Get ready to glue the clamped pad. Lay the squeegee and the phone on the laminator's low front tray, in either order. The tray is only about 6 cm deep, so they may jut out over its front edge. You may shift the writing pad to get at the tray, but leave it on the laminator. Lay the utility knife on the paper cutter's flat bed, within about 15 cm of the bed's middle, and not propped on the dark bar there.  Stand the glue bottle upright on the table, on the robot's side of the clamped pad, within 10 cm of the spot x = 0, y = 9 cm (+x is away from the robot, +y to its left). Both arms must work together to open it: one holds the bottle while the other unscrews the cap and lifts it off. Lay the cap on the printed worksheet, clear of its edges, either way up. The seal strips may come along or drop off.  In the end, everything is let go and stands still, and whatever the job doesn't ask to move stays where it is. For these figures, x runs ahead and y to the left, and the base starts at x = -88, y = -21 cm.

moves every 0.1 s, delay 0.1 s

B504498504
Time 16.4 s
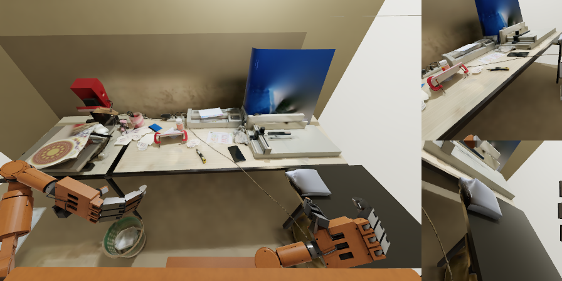C541 R610643314502561579414460532114e592641218 L393643337499537593595471513121e360627264 E500539

L501501500 B509497511
B513495516
B516494518
B517493522
B518493523
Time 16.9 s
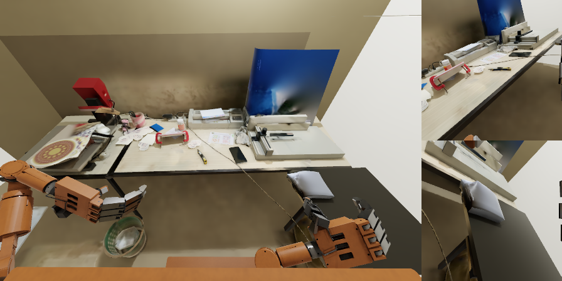C540 R608642318500561579414460531114e591640222 L390642337497537593595471515121e358625264 E500539

B518493523
B518493524
B518493524
B518493524
B517493524
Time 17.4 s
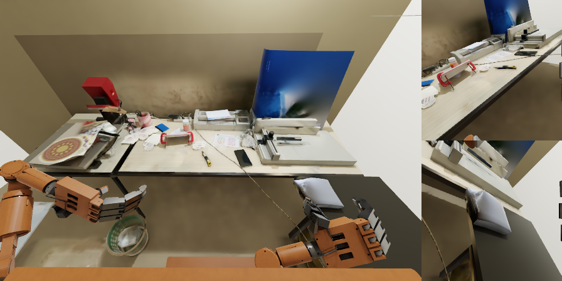C541 R604644315502561579414460532114e586642219 L387644337498537593595471513121e354628264 E500539

B517493524
B517493524
B518493524
B518493524
B518493524
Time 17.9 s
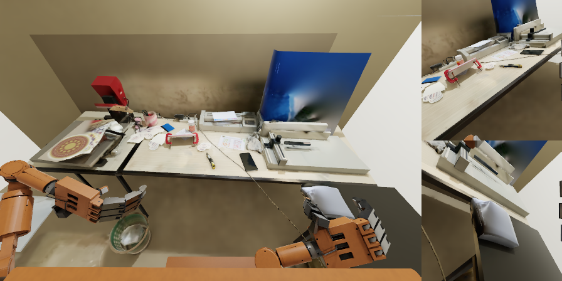C540 R608644317501561579414460531114e592642220 L391644336497537593595471514121e359628263 E500539

B518493524
B517493524
B517493524
B517493524
B517493524
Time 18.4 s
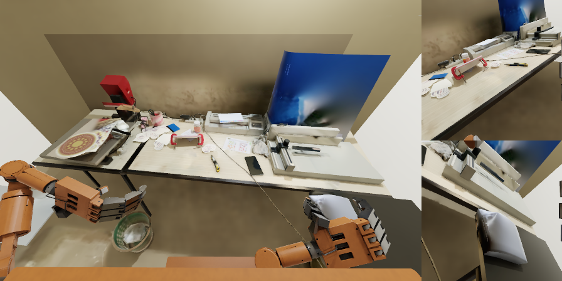C540 R609643318501561579414460531114e592641221 L391643337498537593595471514121e359627264 E500539

B518493524
B518493524
B518493525
B518493525
B517493524
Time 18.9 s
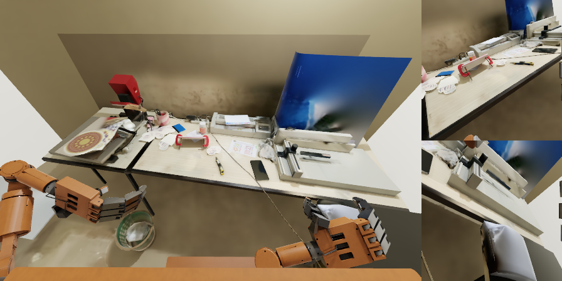C540 R608644314501561579414460532114e591642217 L391644335498537593595471513121e358628263 E500539

B517493524
B517493524
B517493524
B517493524
B517493524
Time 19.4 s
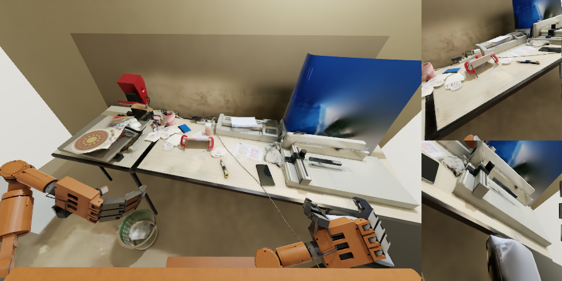C540 R609641318501561579414460531114e592639221 L392641338498537593595471514121e360625264 E500539

B517492524
B518492524
B518492524
B518493524
B517493524
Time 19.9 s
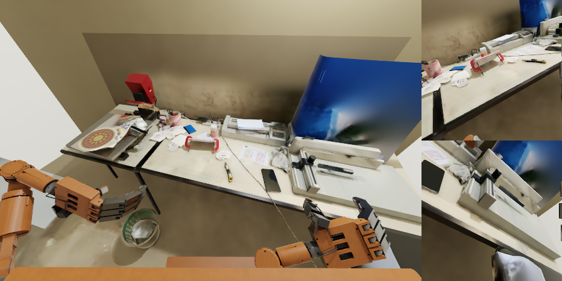C540 R609642318500561579414460531114e593640221 L392642336497537593595471515121e360626263 E500539

B517493524
B517493525
B517493525
B517493524
B517493524
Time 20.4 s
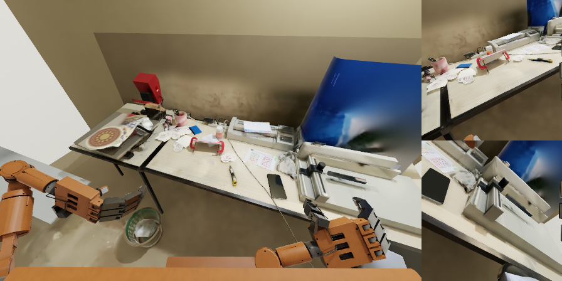C540 R606642320501561579414460531114e589640224 L388642340498537593595471514121e356626267 E500539

B517493524
B518493524
B518493524
B518494524
B518494524
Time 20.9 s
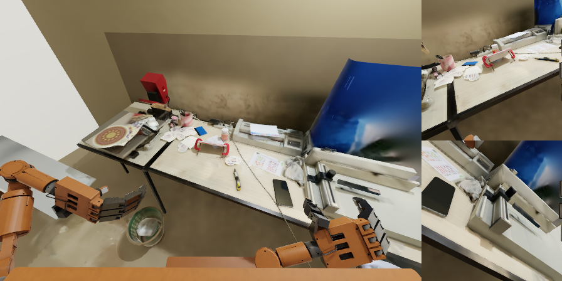C541 R609642314500561579414460531114e592640217 L391642332497537593595471515121e360626259 E500539

B518494524
B518495524
B518495524
B518495524
B518495524
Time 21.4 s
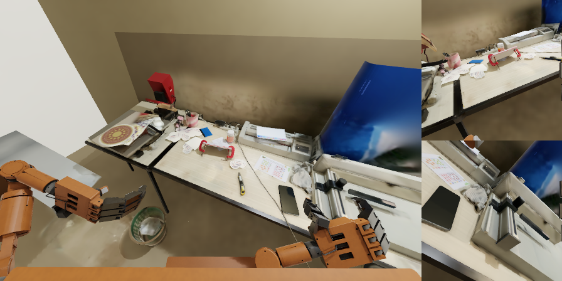C541 R608644317501561579414460531114e591643220 L390645336498537593595471514121e358628263 E500539

B518495524
B518495525
B518495524
B518495524
B518495524
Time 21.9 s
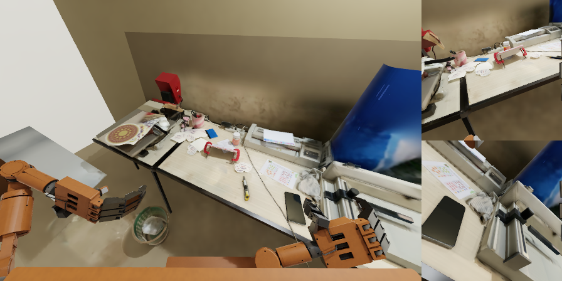C540 R614646320501561579414460531114e597644223 L397646339497537593595471514121e365629266 E500539

B518495524
B518495524
B518495524
B518495524
B518494525
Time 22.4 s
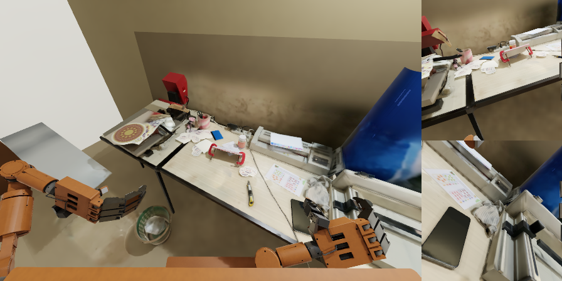C541 R609643317501561579414460531114e592642220 L392643337498537593595471514121e360627264 E500539

B518494524
B518494524
B519495524
B519495525
B519495524
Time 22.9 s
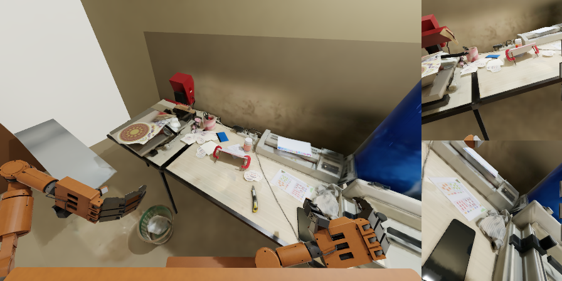C540 R605643319501561579414460532114e588641223 L388643341498537593595471513121e356627268 E500539

B518495524
B518495524
B518495524
B518495524
B518494524
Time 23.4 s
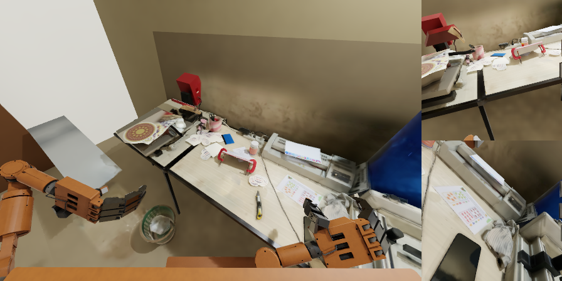C542 R607647314502561579414460532114e588645218 L390647337499537593595471513121e356631264 E500539

B518494524
B518494525
B514496519
B510498513
B506499508
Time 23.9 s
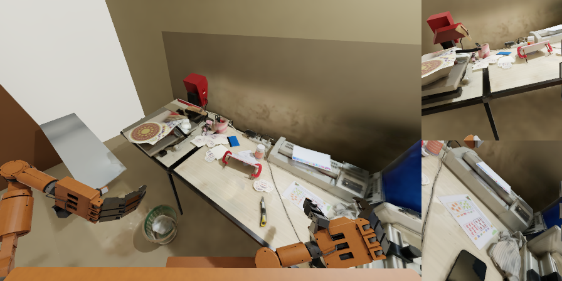C540 R608641316501561579414460532114e590640218 L391642337498537593595471513121e358625264 E500539

hold
hold
hold
hold
hold
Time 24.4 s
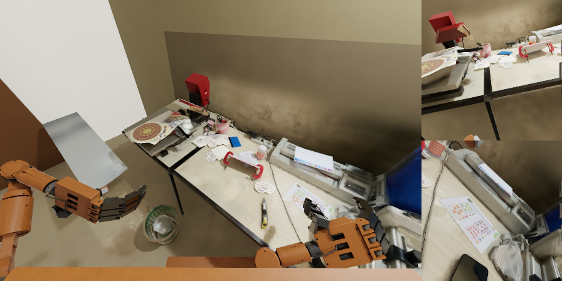C540 R608641316501561579414460532114e591639219 L391641337498537593595471514121e358625264 E493541

hold
E241544
E241544
E284518
E354501
E425501
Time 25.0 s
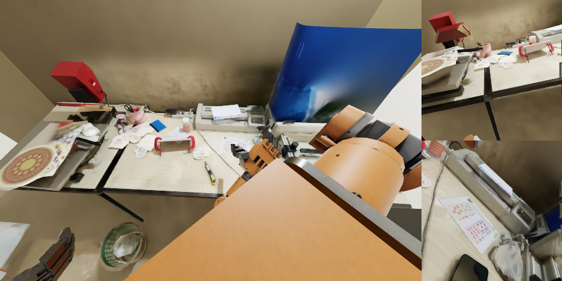C549 R540639364454561565412460475114e583638276 L352639252444537574568471567121e369623174 E460548

E480501
hold
hold
R503505503498503499500e497500500
R512516508493509495500e489501500
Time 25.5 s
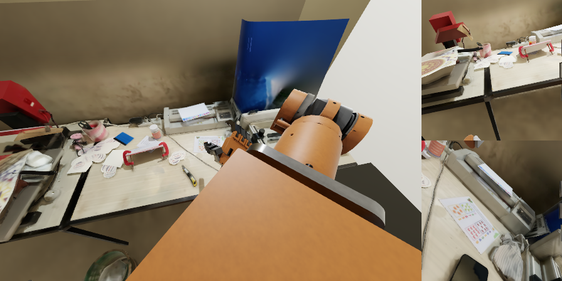C549 R506641371440561551421460454114e568639296 L354641214426537557549471582121e390625143 E448548

R523531512485517491500e480500499
R532543509478524488500e471500499
R535550500472527487500e465498499
R533551487469526488500e464497499
R528548474467524490500e466495500
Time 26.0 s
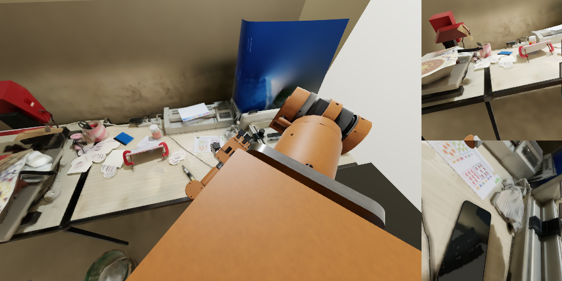C549 R522664372476590535404472506114e556639296 L354641214426537557549471582121e390625143 E448548

R520540467469520492500e469495500
R511529468474515494500e475495500
R505517478484509497500e484496500
R501506491494503500500e494499500
R500501498
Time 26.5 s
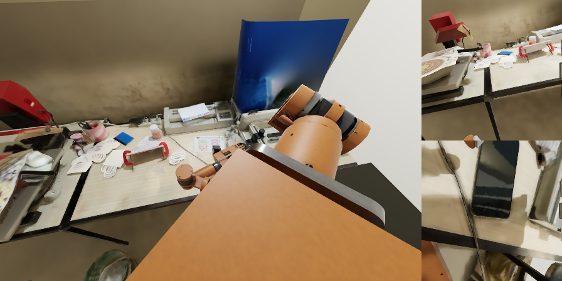C549 R529677360490599502407490536114e545637296 L354641214426537557549471582121e390625143 E448548

hold
hold
hold
R499504500500500500476 L500500500500500500466
R499508500500500499476 L501500500500500500466
R499509500500500499506 L500500500500500500509e498494483
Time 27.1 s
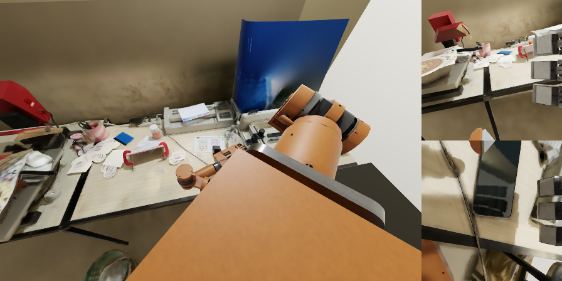C549 R528679360490599502407490535092e545637296 L354641214426537556548471583089e390624142 E448548

R499508501 Le496491477
R499508500
R499507500
R499506500 Le497491481
R500506500 Le496488477
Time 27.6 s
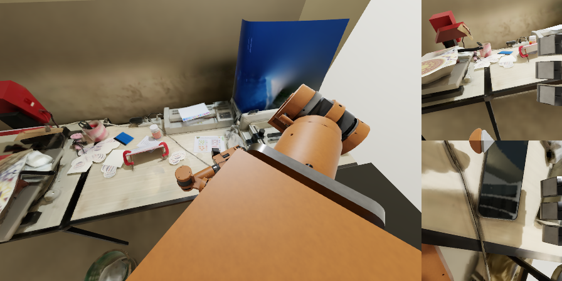C549 R528682360490599503407490535091e544637297 L354641214427537557549471582087e389623138 E448548

R500505500
R499504500
R499504500
R500504500 Le497491484
R500503501 Le497491485
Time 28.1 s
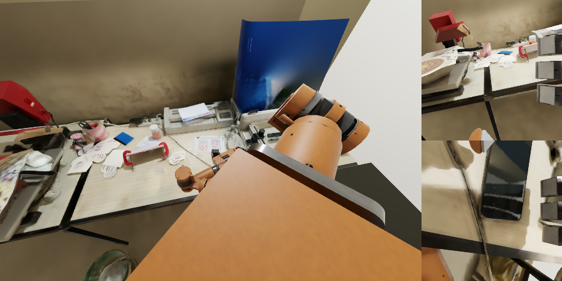C549 R528685360490599503407490536091e543637298 L354641214426537556549471582087e388620134 E448548

R499503501
R499503500
R500503500
R500502500500499500500
R499502500 Le498494491
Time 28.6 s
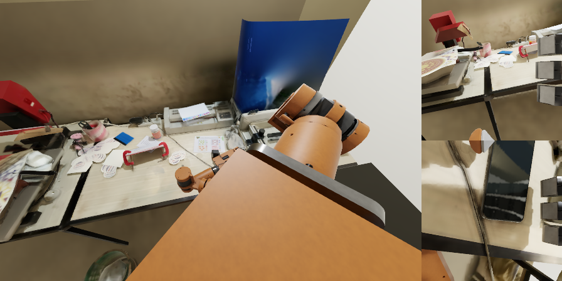C550 R524685362490599502407490535091e540635300 L351640216426538556548471583087e385617133 E448548

R499502500 Le498494491
R500503500
R500503500
R500502500
R500502500
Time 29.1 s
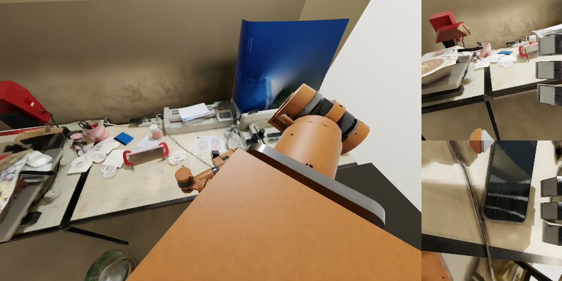C550 R525686362490600502407490535091e540635301 L351640216426538556548471583087e385616131 E448548

R499502501
R499502501
hold
hold
hold
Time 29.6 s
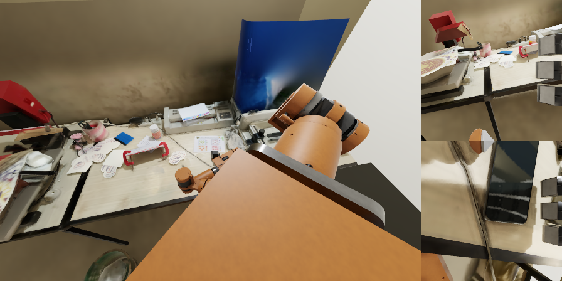C550 R524687362490600502407490535091e539635301 L351640216426538556548471583087e385616131 E448548

hold
R500501500500500500490
R500502500500500500490
hold
R499502500
R499503500
hold
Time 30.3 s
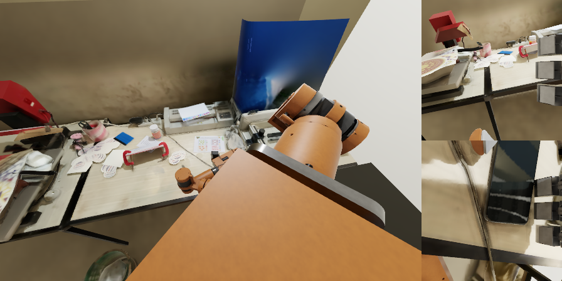C550 R524688363490600503407490535081e539635301 L351640216426538556548471583087e385616131 E448548

R500501500
R500502500
R500502500
R500502500
R500503500
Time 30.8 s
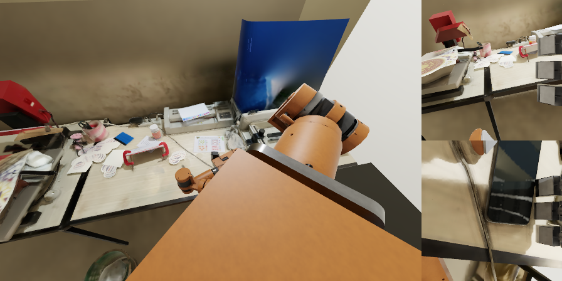C550 R524688363490599503407490535081e539635301 L351640216426538556548471583087e385616131 E448548

R499502500
R499502499
R500503499
R500502500
R500502500
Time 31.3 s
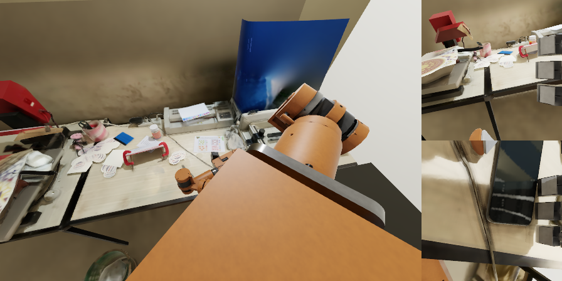C550 R524689363490599503407490535081e538635301 L351640216426538556548471583087e385616131 E448548

R500503500
R500503500
R500502500
R500503499
R500502499
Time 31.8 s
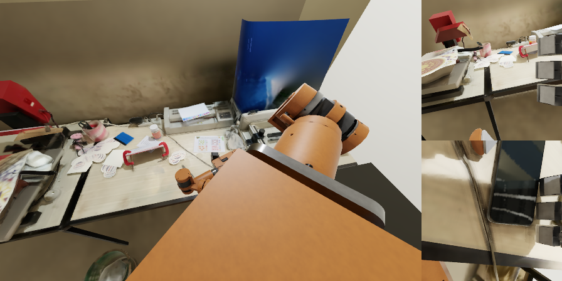C550 R524690363490599503407490535081e538635302 L351640216426538556548471583087e385616131 E448548

R500502500
R499503500
R500502500
R500500500
hold
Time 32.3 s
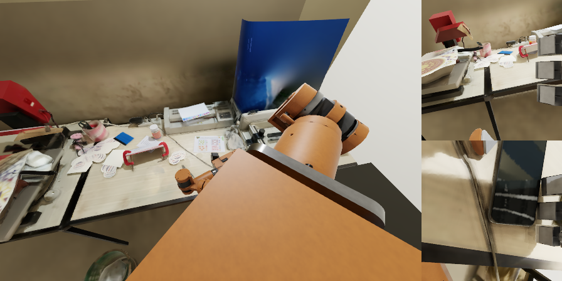C550 R524691363490599503407490535081e538635302 L351640216426538556548471583087e385616131 E448548

hold
hold
R500501500
R500502500
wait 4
R500500500500500500486
R500500500500500500486
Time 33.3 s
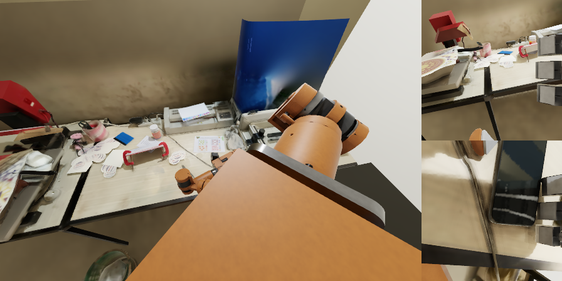C550 R524691363490599504407489534065e538635302 L351640216426538556548471583087e385616131 E448548

hold
hold
hold
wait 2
R500496499
R500491499
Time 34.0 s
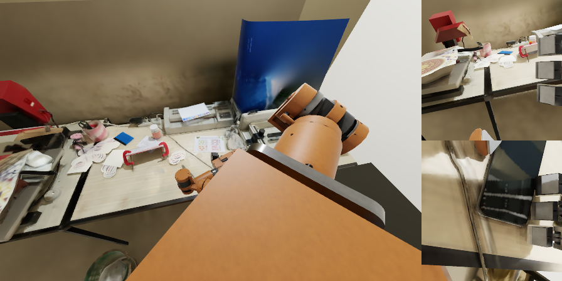C550 R524691363490600503407490535066e538635302 L351640216426538556548471583087e385616131 E448548

R500479501
R499468503
R492466516503493500500
R485468527504488499500
R481469534504485498500
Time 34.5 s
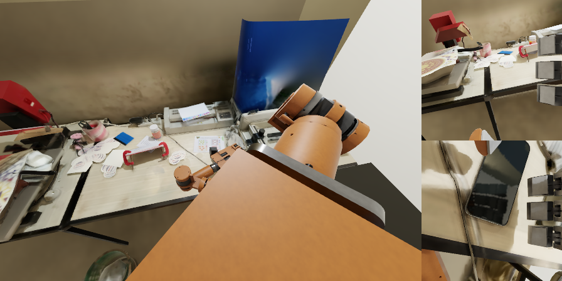C550 R520677367491600503404491526066e541636301 L351640216426538556548471583087e385616131 E448548

R480470536504484498500
R488483522503491499500
R497495506
hold
hold
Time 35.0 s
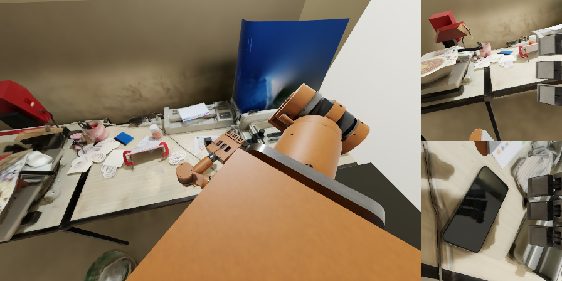C550 R515669377492599506401491512066e543637304 L351640216426538556548471583087e385616131 E448548

hold
R502504496499503500525
R504508492499506500525
R504509491499508501508
R504509491499507501500
R504509490499507501500
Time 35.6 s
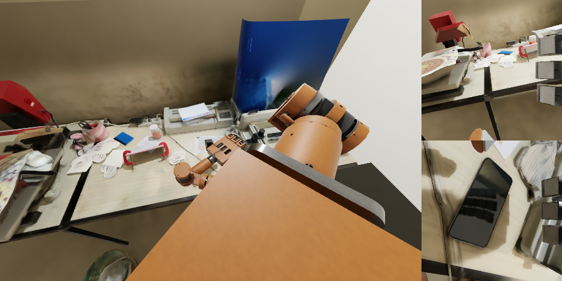C550 R517673374492600505403491522091e540636304 L351640216426538556548471583087e385616131 E448548

R504509490499508501500
R504509490499508501500e491498505
R504508491499507501500
R504509491499507500500
R504509492499507500500
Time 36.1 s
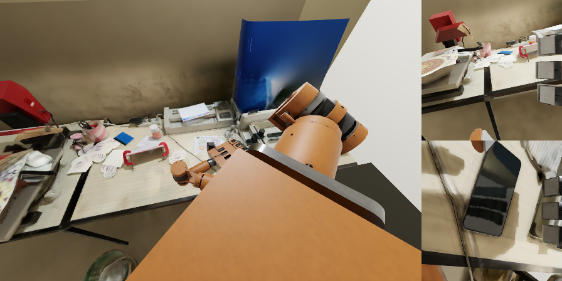C550 R520677369491600505407490535091e536635305 L351640216426538556548471583087e385616131 E448548

R503508492498506501500
R503507492499505501500
R503507493499505501500
R502507496499504500500
R501507498e493496495
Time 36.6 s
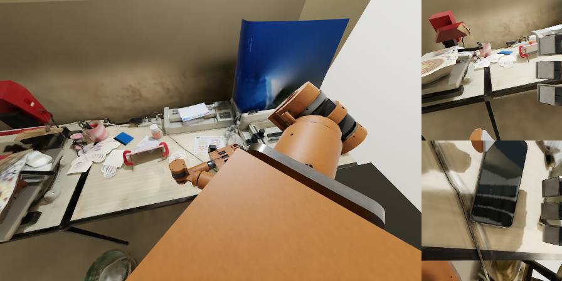C550 R521681366491599504411490543091e533634306 L351640216426538556548471583087e385616131 E448548

R501507498e494497494
R500506498500501500500
R500506498
R500505499
R501504499499501500500
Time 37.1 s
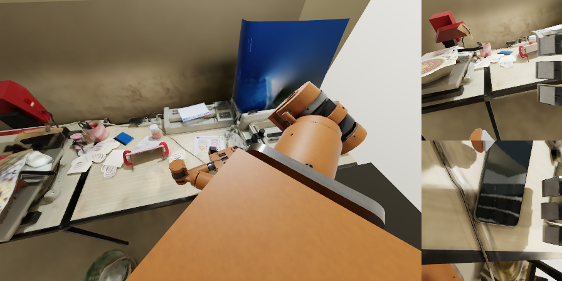C550 R521685365491599504411490545091e531633305 L351640216426538556548471583087e385616131 E448548

R501504499
R500504499
R500503499500501500500
R500503500
R500503500
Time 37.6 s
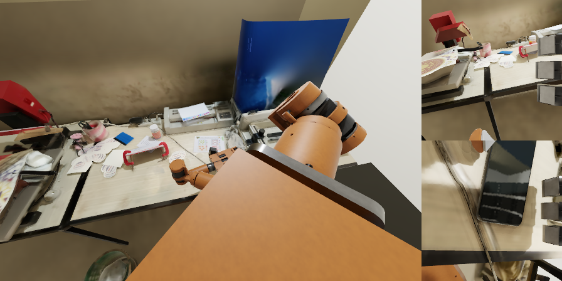C550 R522686365491600504412490546091e530633306 L351640216426538556548471583087e385616131 E448548

R501503499
R501502499
R500502499500501500500e496498496
R500503500e495497497
R500503499
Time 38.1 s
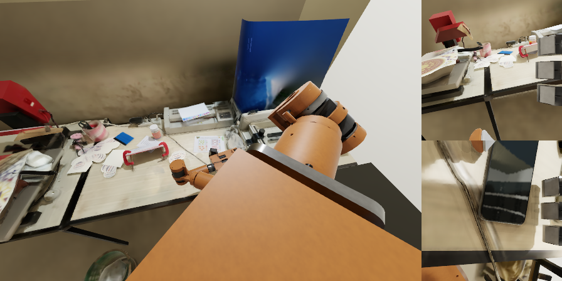C550 R522688364491600503412490547091e529632306 L351640216426538556548471583087e385616131 E448548

R500502500
R500502499
R500503499500501500500
R500502500
hold
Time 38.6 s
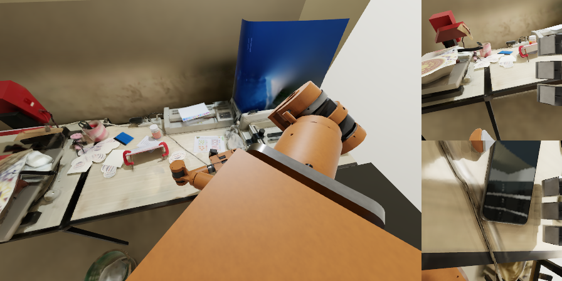C550 R522689364491600504413490548091e528632306 L351640216426538556548471583087e385616131 E448548

hold
hold
hold
R499501500500500501490
R498502499500500501490
R499502499
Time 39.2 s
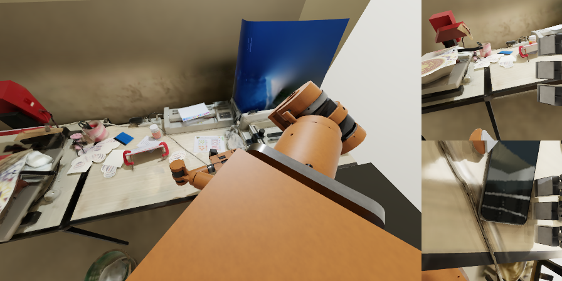C550 R522689364490599504413490548082e528632306 L351640216426538556548471583087e385616131 E448548

R500502500
R500503500
R499503500
R499503500
R500500500
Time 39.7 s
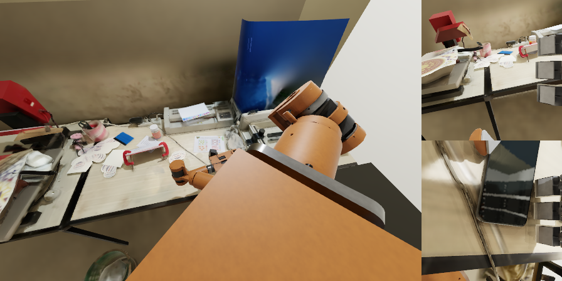C550 R521690364490599505413489548080e527632306 L351640216426538556548471583087e385616131 E448548

R500500500
hold
R500500500
R500499499
hold
hold
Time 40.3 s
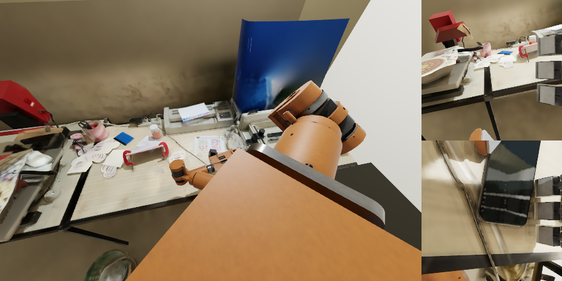C550 R521690364490599504413489548080e527632306 L351640216426538556548471583087e385616131 E448548

R500502500
hold
hold
hold
hold
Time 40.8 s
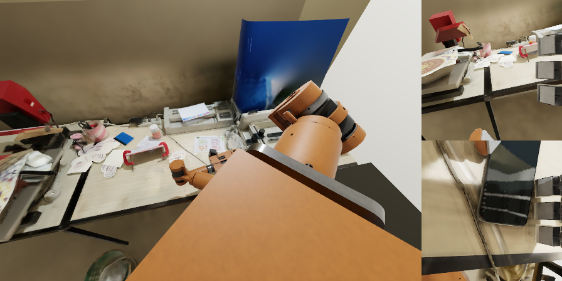C550 R521690364490599505413489548080e527632306 L351640216426538556548471583087e385616131 E448548

R499498499500500500510
R499496499500500500510
R498497499
R497498499501500499500
R497499499
R497500499
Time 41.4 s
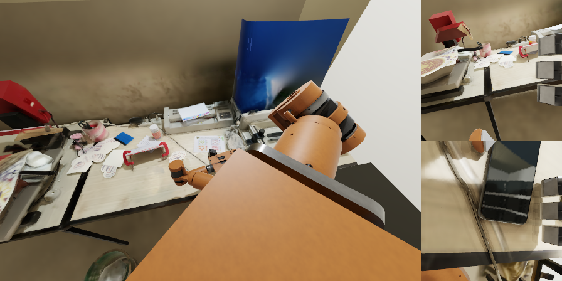C550 R520689363491600504413490548090e526631306 L351640216426538556548471583087e385616131 E448548

R497500499
R497499499501500499500
hold
hold
hold
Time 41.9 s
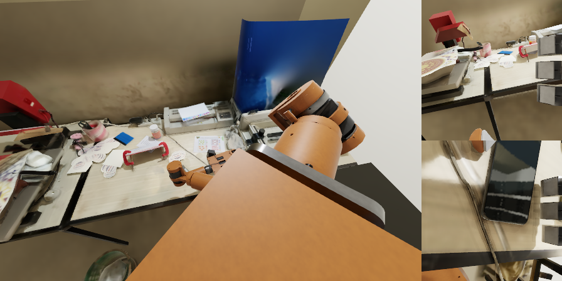C550 R520689363492600505413491548090e524630307 L351640216426538556548471583087e385616131 E448548

hold
R499500500
R498500499
R498500499
R497500499
R498500500
R499501500
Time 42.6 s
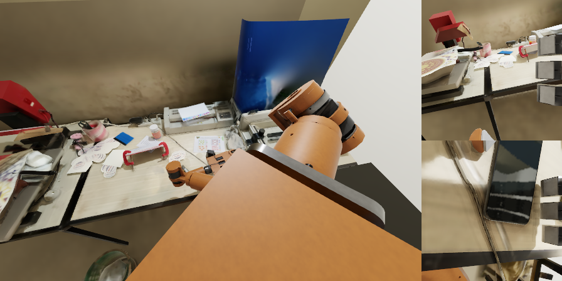C550 R518689363492600505413491548090e524630307 L351640216426538556548471583087e385616131 E448548

R499502500
R499503500
R500503499
R500502499
R500502500
